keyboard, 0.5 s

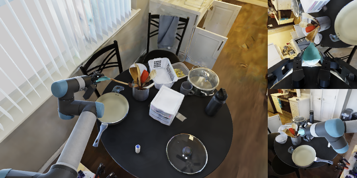R -201 803 668, 50 55 67, -56 79 -24, 43. Camera 1231, 0 81 59, 100 0 0

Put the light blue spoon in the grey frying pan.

> a17 f49 s7 k10 q10 l11 x40
